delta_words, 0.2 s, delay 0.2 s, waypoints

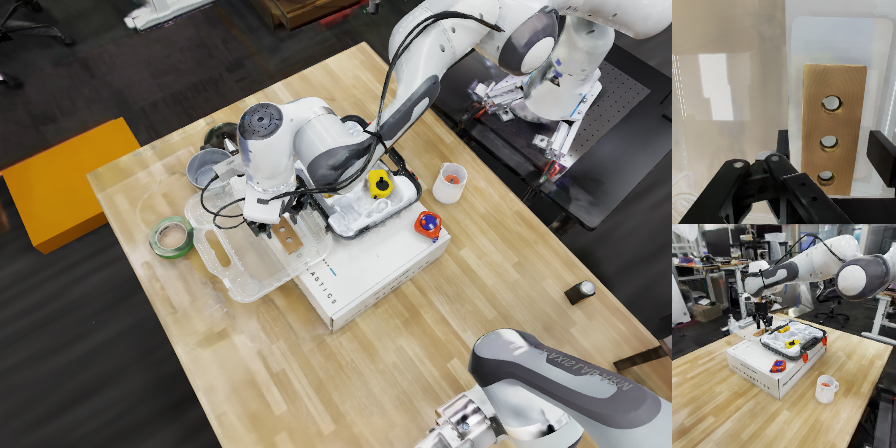R -119 893 451, -2 100 -2, 83 3 56, 61. Camera 1027, 0 89 46, 100 0 0

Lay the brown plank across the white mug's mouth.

R down 3 near 2 tipaway 1 close 5
